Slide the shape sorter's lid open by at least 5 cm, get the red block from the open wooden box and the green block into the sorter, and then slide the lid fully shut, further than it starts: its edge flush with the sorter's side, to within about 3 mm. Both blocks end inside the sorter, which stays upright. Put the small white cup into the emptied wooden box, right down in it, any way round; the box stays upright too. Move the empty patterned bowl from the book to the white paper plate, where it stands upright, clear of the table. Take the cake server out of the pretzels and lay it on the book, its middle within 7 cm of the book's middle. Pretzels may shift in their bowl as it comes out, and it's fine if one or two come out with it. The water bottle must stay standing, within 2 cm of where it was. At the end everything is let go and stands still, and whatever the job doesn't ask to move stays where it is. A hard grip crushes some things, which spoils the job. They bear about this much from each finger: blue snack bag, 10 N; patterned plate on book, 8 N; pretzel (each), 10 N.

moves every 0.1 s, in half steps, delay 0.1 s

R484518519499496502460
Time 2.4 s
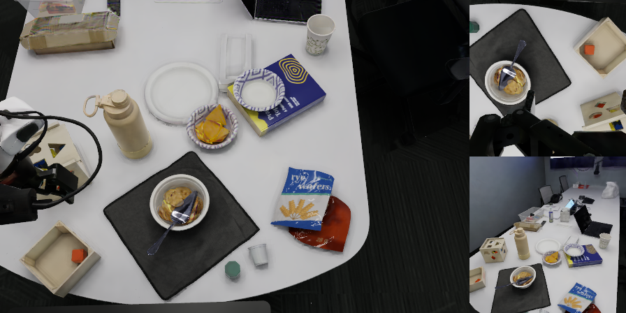C563 R418670313510599496401510490088e450579205

R469536536501490503460
R454552553500486504460
R446562560498484504460
R442566563496482504460
R453546550496486503460
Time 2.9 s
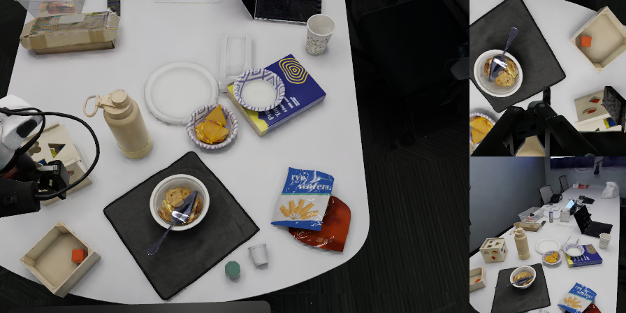C563 R413677319509600498401509486053e449575213

R449542553496486504460
R446542558498484504460
R443546565500482504469
R455536554498484504478
R456540556499484502487
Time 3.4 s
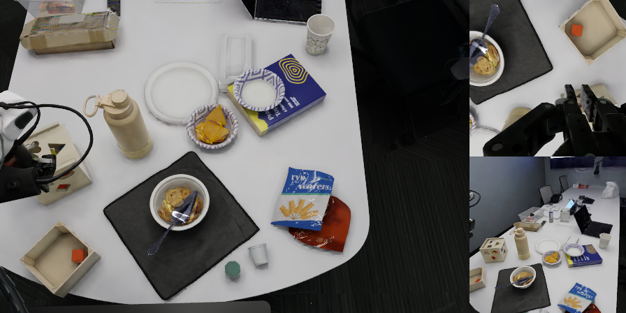C563 R404686327506600498403506478008e445569229

R455544563499484502500
R449550571501482503500
R460540558499484502500
R459544560499484502500
R458546566499484502500
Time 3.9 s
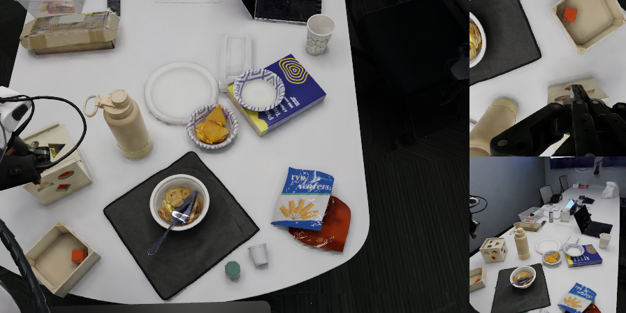C563 R396695335505600498405504471000e441568245

R452552574501482503500
R461540561501486503500
R459544564501486503500
R455548567501484503500
R450552573501482503500
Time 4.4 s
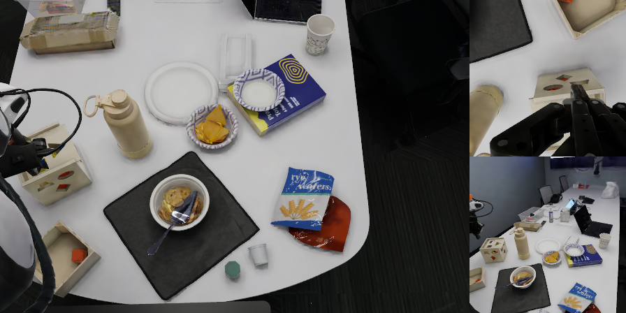C563 R389703344503600499407503463000e437569261

R461542561501486503500
R461542561500488504500
R462538557501488503500
R465534556501488503500
R467532553501488503500
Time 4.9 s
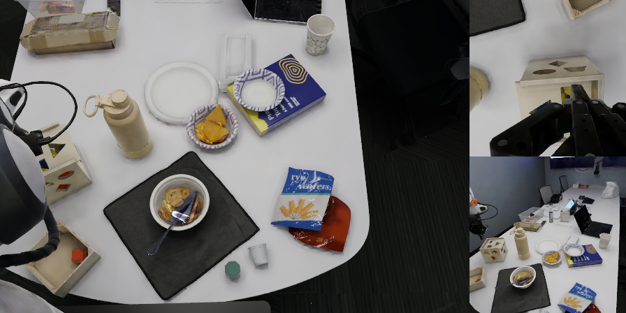C563 R382711352502600499410501456000e435574275

R471528546501490503500
R479518537502492501500
R484514532502492501500
R485510530504492502500
R486508529504492502500
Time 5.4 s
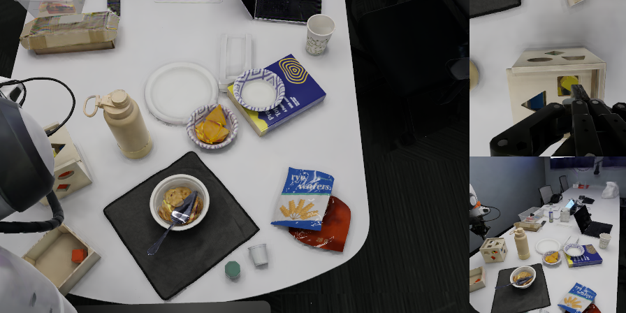C563 R378716357501600498412500453000e433577283

R486508529504492502500
R487510527502492501500
R487510527502492501500
R488508525502492501500
R490504520503494499500
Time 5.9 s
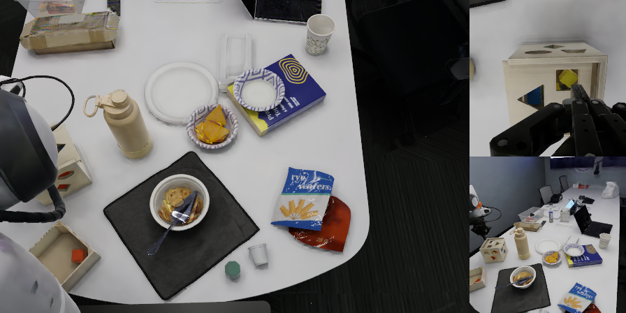C563 R376718359500600498413499451000e432579286

R494500517503494499500
R495498515
R497496514
R497496514
R499498511
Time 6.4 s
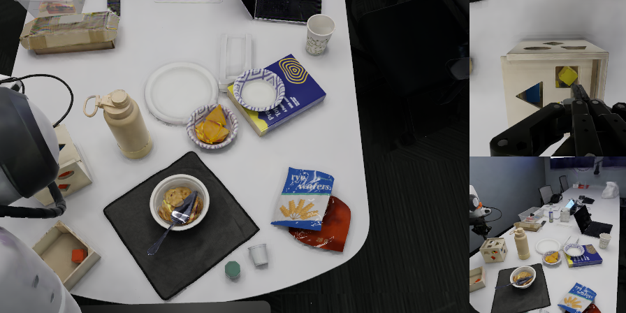C563 R375718360500600499413500450000e432580287

R501500507
R500500504
hold
hold
hold
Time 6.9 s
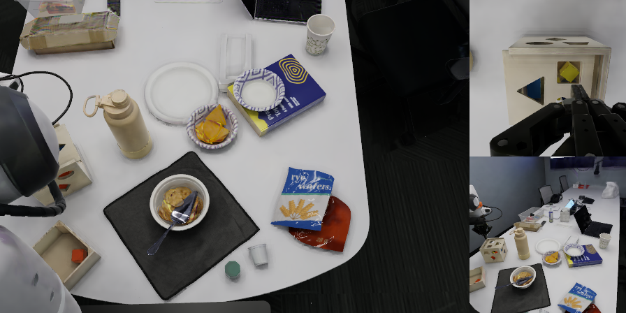C563 R375718362500600500414500449000e432580288

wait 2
R501524498500502500500
R500548500
R498576499500504500500
R496596500501506503500
R493576501501508503500
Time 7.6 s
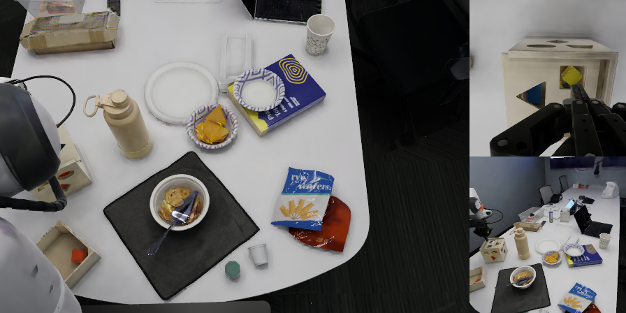C563 R376724361501600499415501448000e431582291

R490566502501508503500
R491554504502508501500
R491546504502508501500
R491546504502508501500
R491532504502508501500
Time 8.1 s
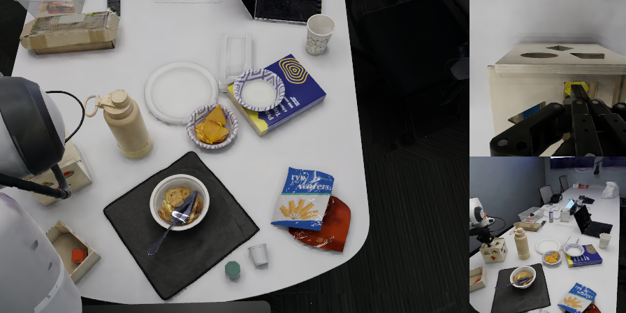C563 R376737361501600499415500448000e428589298

R491518504504508502500
R491506504504508502500
R494500504504506502500
R512494513502506501500
R530490521502506501500
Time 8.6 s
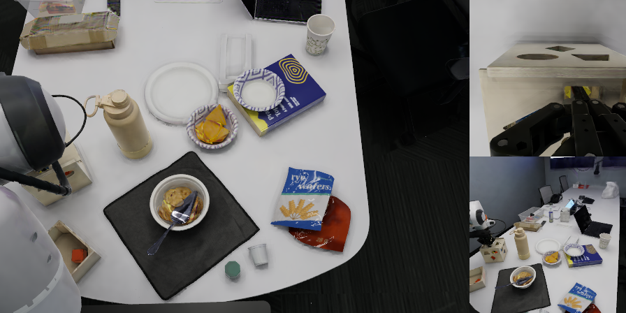C563 R376740361501600499414500448000e427591300

R529490519502506501500
R538490521
R541488521
R543486521
R538486519
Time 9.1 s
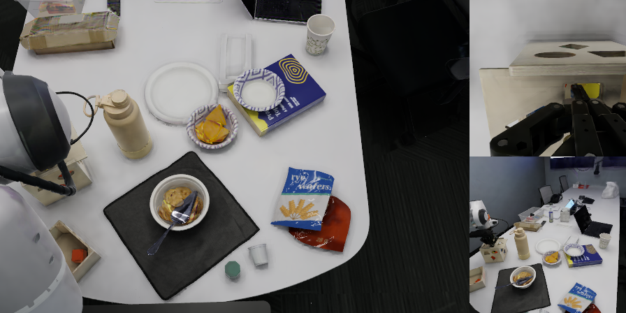C563 R380740365501600500413501451000e428591301

R535486515
R530486512
R528486512
R526486511
R526486511
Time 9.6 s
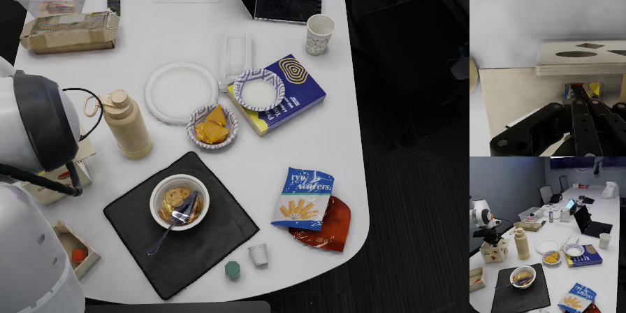C563 R384740367501600500413501451000e431591302

R526486511
R523486507
R518486504
R513486502
R511486501
